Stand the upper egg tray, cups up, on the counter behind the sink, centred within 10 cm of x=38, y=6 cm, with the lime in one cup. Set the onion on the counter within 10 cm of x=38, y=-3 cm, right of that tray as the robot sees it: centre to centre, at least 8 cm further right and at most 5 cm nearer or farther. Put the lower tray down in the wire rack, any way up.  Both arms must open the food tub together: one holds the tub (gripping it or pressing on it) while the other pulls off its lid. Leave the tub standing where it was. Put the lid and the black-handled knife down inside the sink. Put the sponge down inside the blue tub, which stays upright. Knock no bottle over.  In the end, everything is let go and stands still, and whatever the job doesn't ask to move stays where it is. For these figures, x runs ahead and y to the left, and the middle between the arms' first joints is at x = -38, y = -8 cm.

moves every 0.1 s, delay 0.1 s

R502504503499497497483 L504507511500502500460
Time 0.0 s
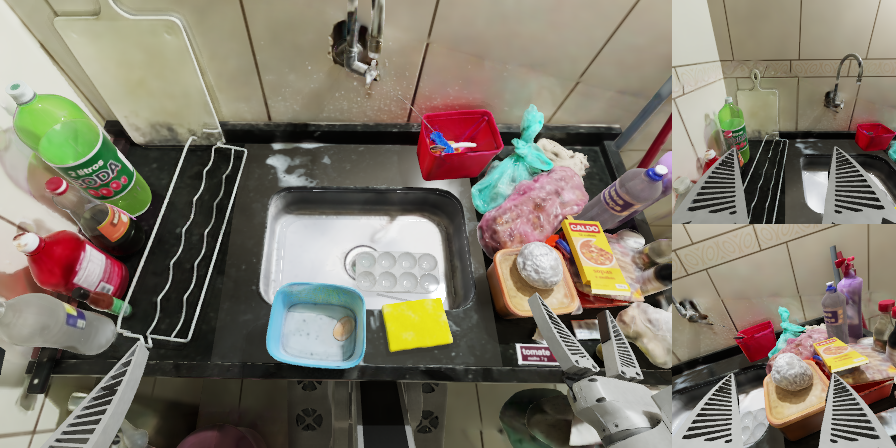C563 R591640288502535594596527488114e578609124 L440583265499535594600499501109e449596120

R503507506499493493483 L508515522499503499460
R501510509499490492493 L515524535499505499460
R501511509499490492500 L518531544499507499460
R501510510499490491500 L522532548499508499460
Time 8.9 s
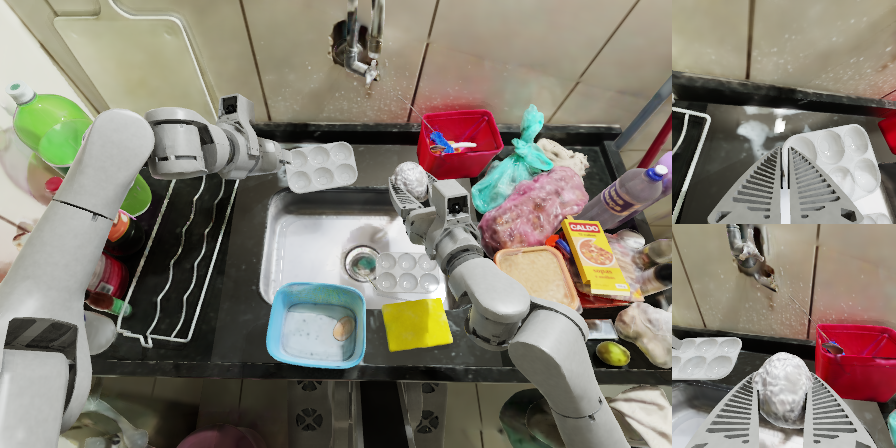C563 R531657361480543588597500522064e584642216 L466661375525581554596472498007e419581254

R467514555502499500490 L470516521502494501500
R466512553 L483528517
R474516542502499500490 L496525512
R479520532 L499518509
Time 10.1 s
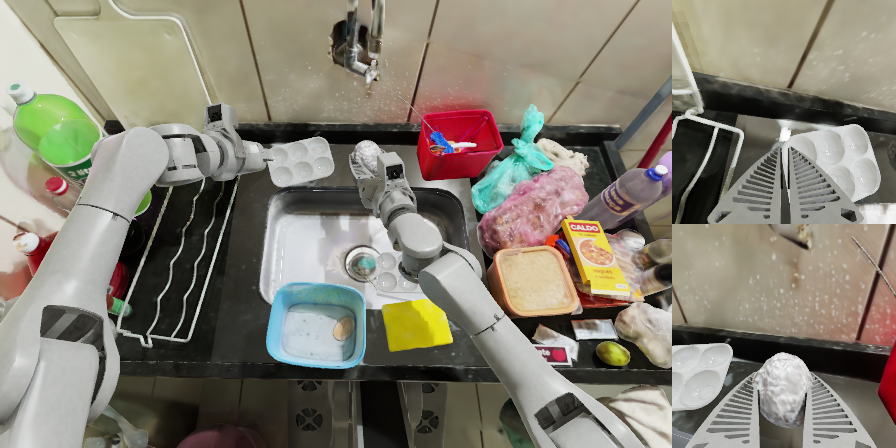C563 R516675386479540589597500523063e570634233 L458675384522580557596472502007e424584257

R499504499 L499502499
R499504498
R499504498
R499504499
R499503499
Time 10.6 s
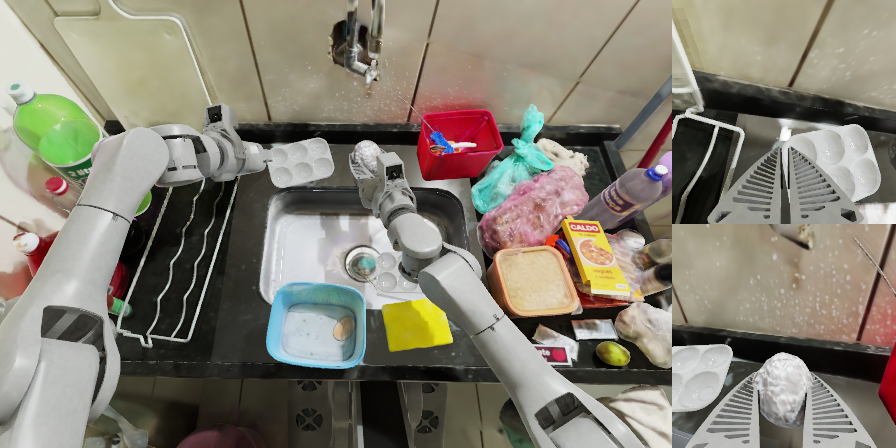C563 R515675386478540589597500524063e570634233 L458675384522580556596472503007e424584257

R499503498
R500503498
R500503498
R499503498
R500503499500499500534 L500501500500500500513
R500503499500499500534 L500500500500500500513
R504496488500500500521 L498489493501500500509
R505488478 L496479485
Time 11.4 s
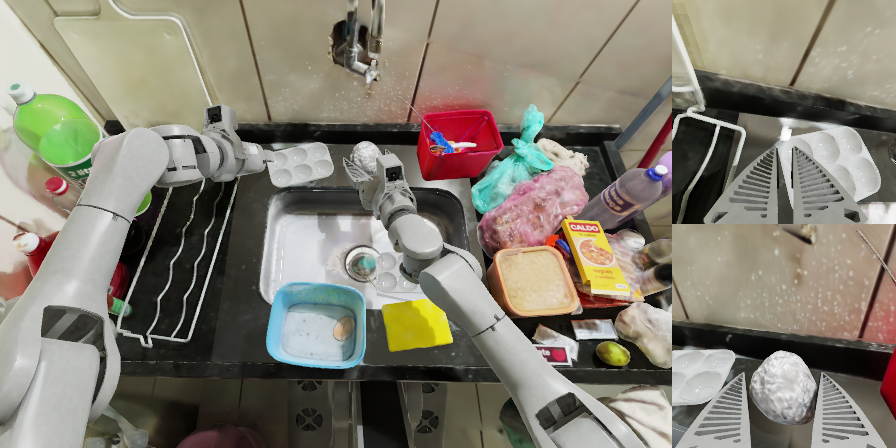C563 R515674383478541589597499525095e573636229 L457672382521579557596472503018e421584255

R512485465 L507479474500505499500
R517483457 L520483467499511499500
R525481451500502500500 L539495466498516498500
R531480449 L554504468499520497500
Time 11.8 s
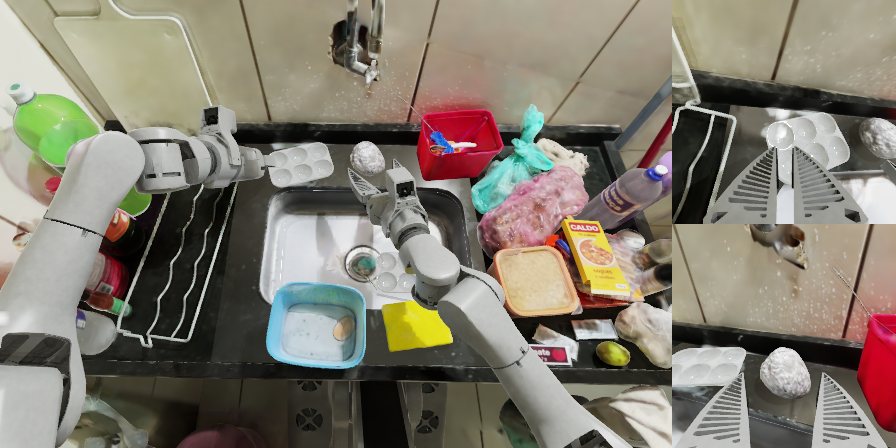C563 R521667368479540589597500524095e579641219 L466667371531580552595470490019e417584250

R535481448499502500500 L558512467499522498500
R538481447499503500500 L557513467499521497500
R537481446500503500500e518506452 L555516467498518498500
R536481446500502500500 L554520466498516498500
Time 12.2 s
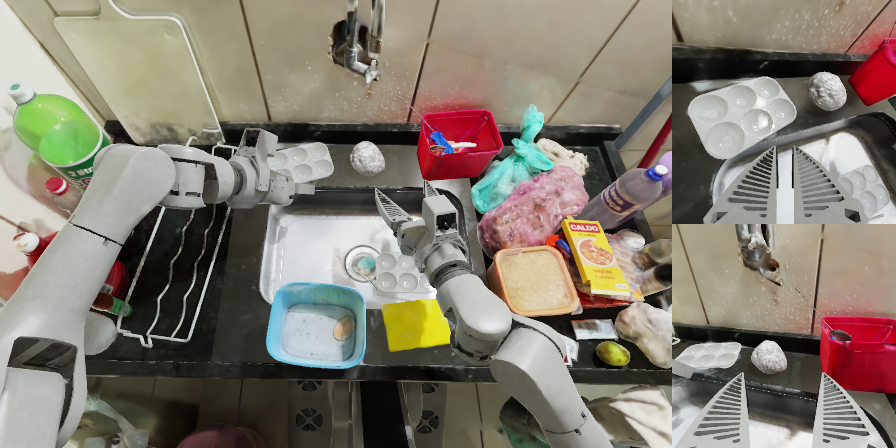C563 R538656345482540590598500519095e590644199 L491675355547580537586466462019e418586251

R537484446499503499500 L551527464498513499500
R538486446 L546533462498510500500
R539490445498503500500 L541535463498509500500
R539494445497504500500 L537534465498509499500
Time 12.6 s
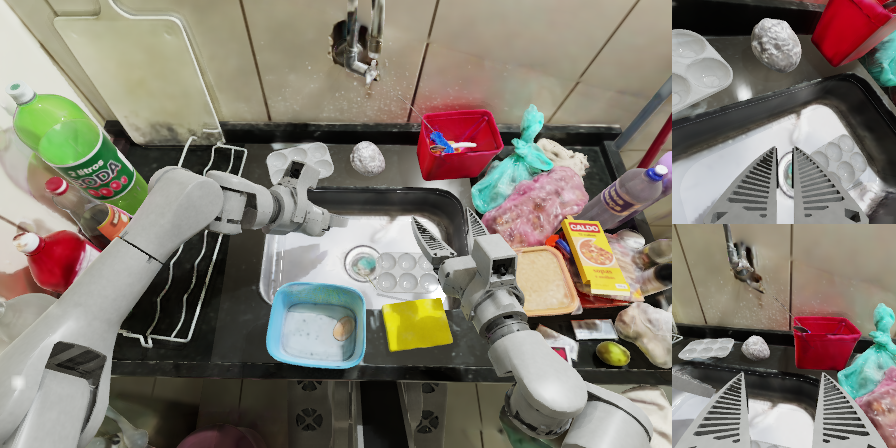C563 R554649325487541590599500514095e596642179 L508689340552581527580465451019e421592252

R540499445496505500500 L532527471499507499500
R541503445495505500500 L527522476499506499500
R541507445495505501500 L519515484500504500500
R540508446495505501500 L514509489500503499500
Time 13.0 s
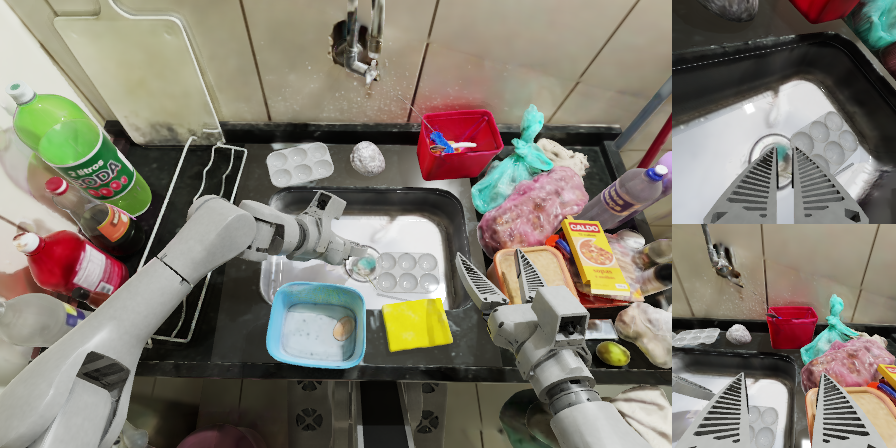C563 R573649304495546589600500506095e601631155 L516697331554581522576464446019e423596252

R540508446495505501500 L508504495
R540508446495505501500 L504501499
R543510447494506501500 L502499501
R545512448494506501500 L502499501
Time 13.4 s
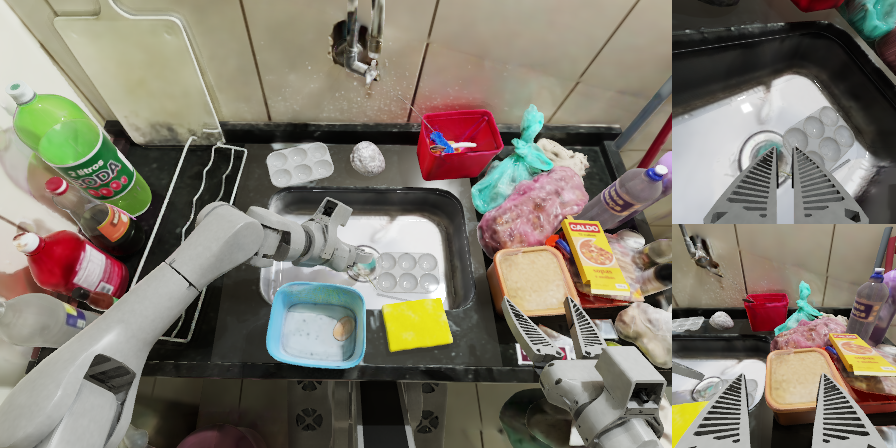C563 R588651287500551586600501500095e602614133 L518698330555581521575464445019e424597252

R549515454494508501500e484436455 L502499501
R553519457493509501500 L501499501
R552521465491511501500
R551522472491512501500e481504498
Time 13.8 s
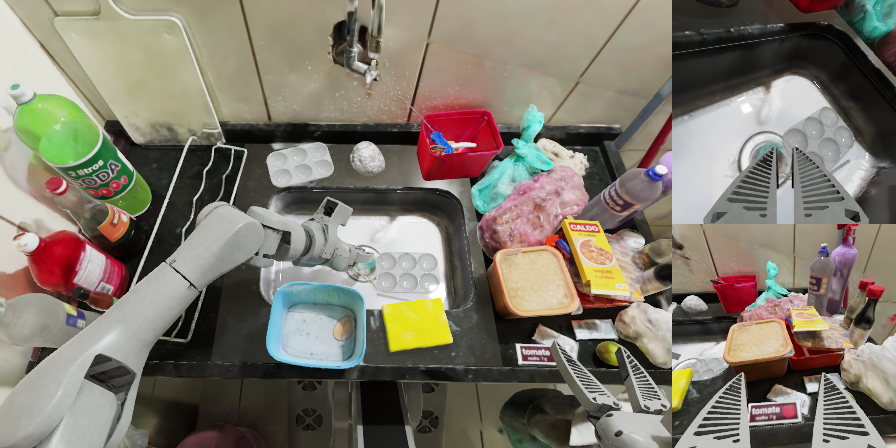C563 R609658270509559580599501487095e597597119 L518698330555581522575464445019e424597252

R542519481492510500500e485518505
R535515489494508501500
R525509495497506500500
R518506498499504500500
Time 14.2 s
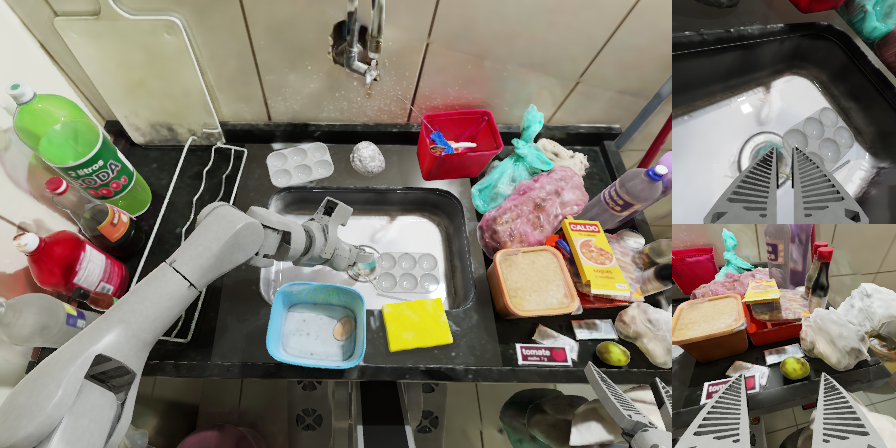C563 R624666263518567572597500475095e594600120 L518698330555581522575464445019e424597252

R509502500
R504499501e497506503
R500497502e497506502
R501496503
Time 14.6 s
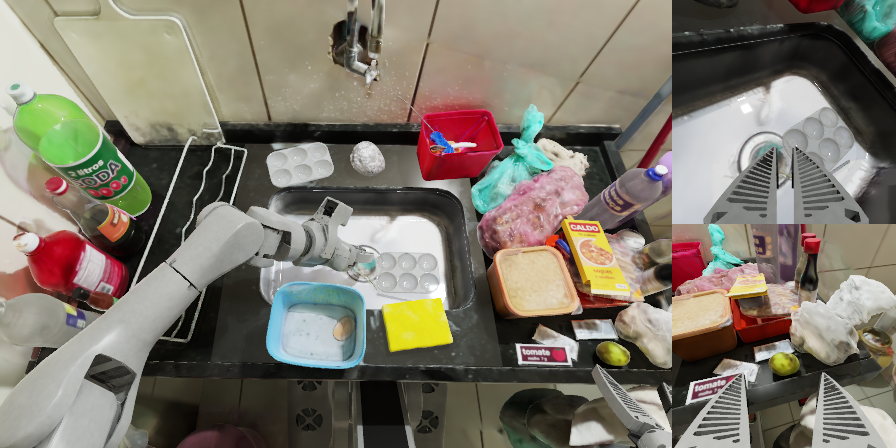C563 R625667262519568571597500474095e593602121 L518698330555581522575464445019e424597252

R501496503
R501497503
R501497503
R501498502
hold
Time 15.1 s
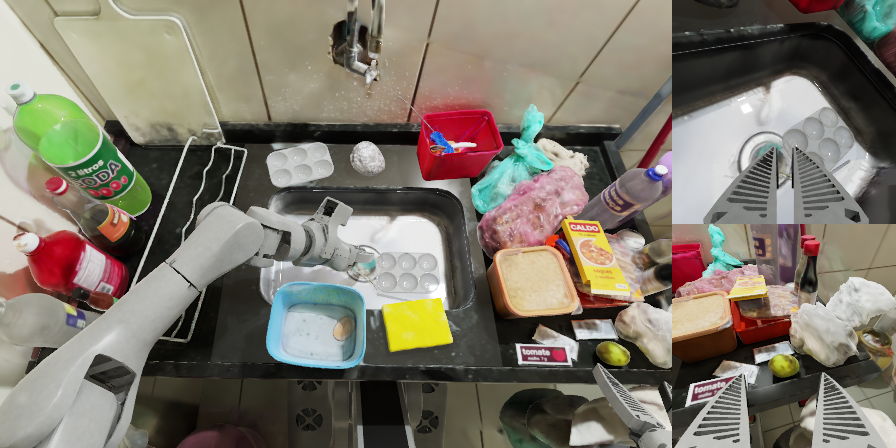C563 R625666263519567572597500474095e593602121 L518698330555581522575464445019e424597252

hold
hold
R502506507500500500481 L506508502
R505512513500500500481 L512517505500499500500
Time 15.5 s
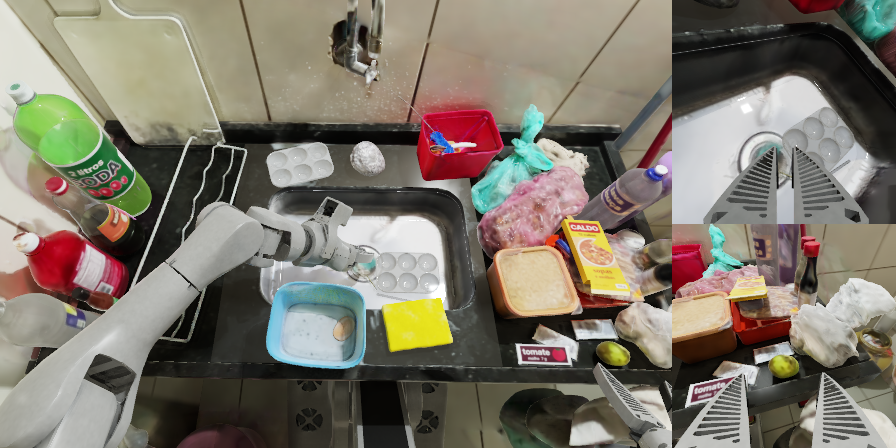C563 R626666264519567572597500474084e594604123 L518699330555581522575464445019e425598252

R506518517499500500492 L515523507
R506520520 L516525506
R504518520 L515520505500499500500
R504516518 L513516505
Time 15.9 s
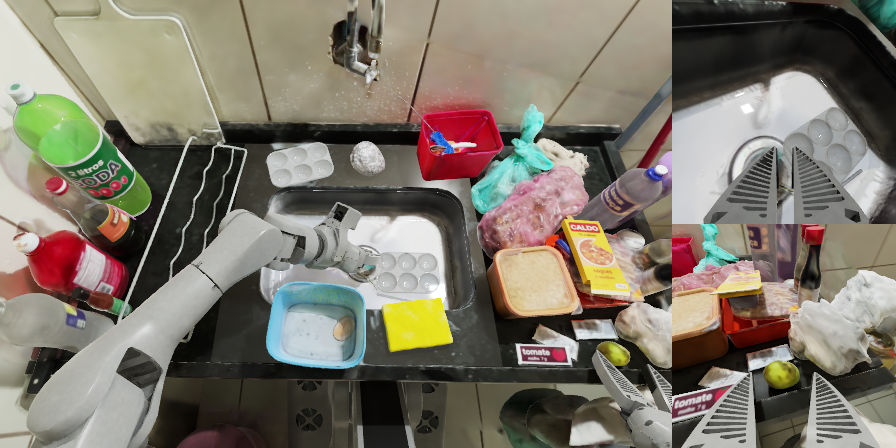C563 R628673271519567572597500474075e598612129 L524708333555581522576464446019e431601255

R504513513 L506510503
R503511510 L502503501
R502507505
R501504501
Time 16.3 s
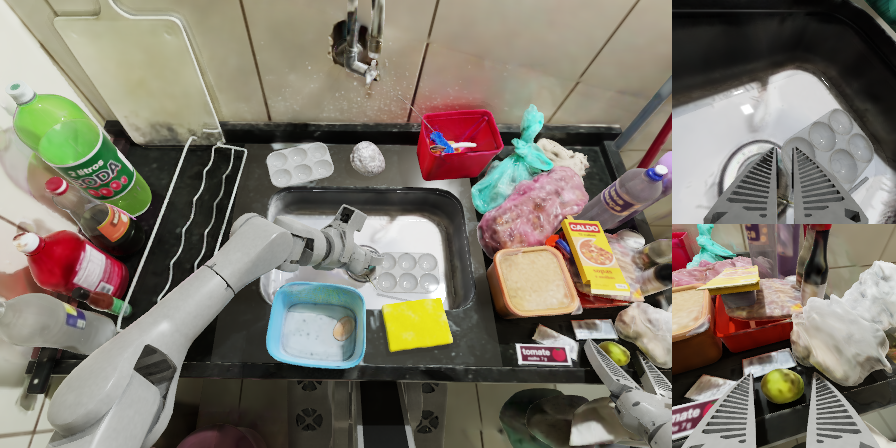C563 R629677276519567572597501474075e600617133 L526710333555581523576464446019e434602256

R501503498
R500503498
R500503498
R500503498
R500502498
hold
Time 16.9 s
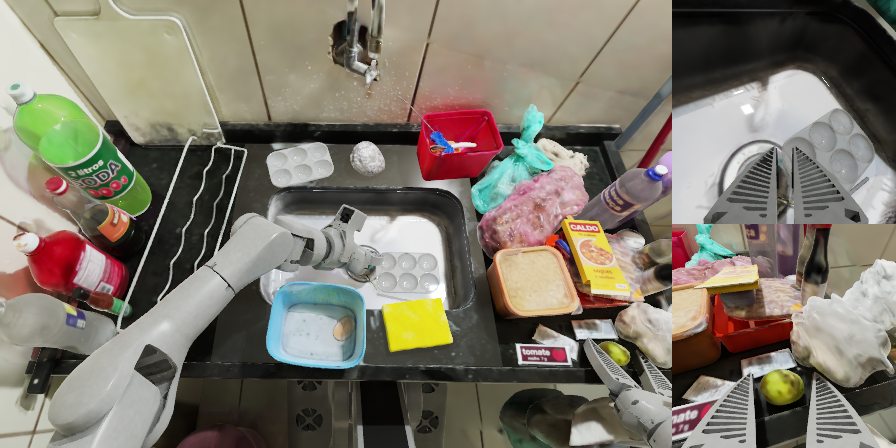C563 R629677276519567572597500474075e600617134 L526710333555581523576464446019e434602256

hold
hold
R500500500500500500466 L500500500500500500487
R500500500500500500466 L500500500500500500487
R500500500500500500485 L500500500500500500495
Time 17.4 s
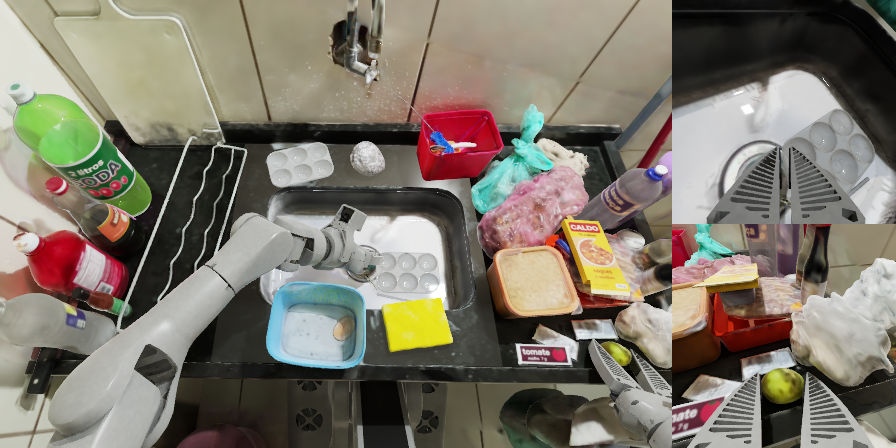C563 R629677276519567572597500474050e600617134 L526710334555581523576464446005e434602256

R500500500500500500492
R499490499500500500492 L500490499
R498480498500500500492 L500480499
R497472498 L499470501500500500507
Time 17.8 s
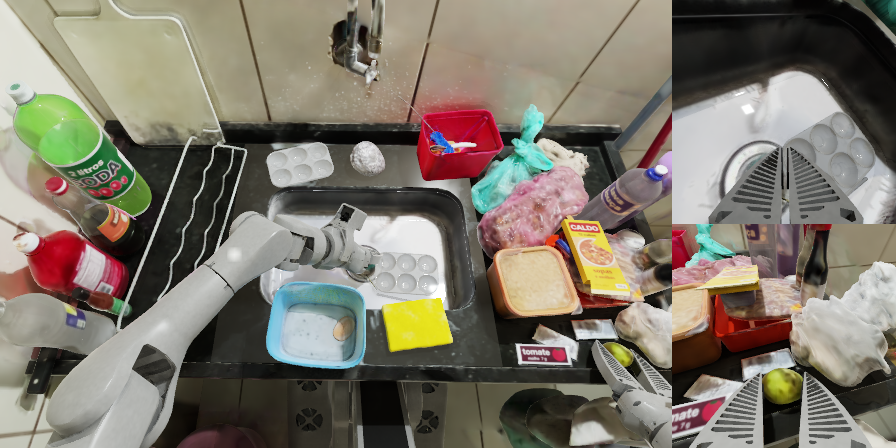C563 R629674275519567571597500474050e601618134 L526707333554581523576464446005e432601256

R496470499 L497467503
R497476500 L494466506
R498483501e506499502 L491466507
R499491501e506496499 L491473507
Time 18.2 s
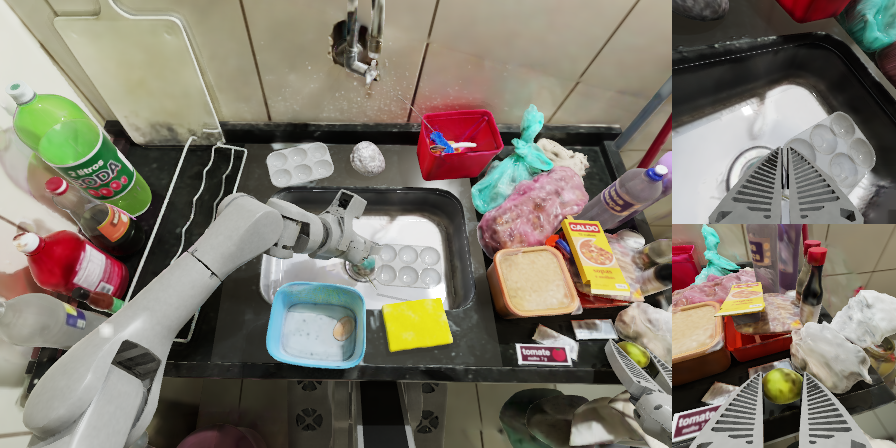C563 R628665274519568571597500474050e602618135 L523693336554581523576464446005e429597256

R499496501 L494480505
R499497501 L498490502
R499497501 L500495501
R500497502 L501498499
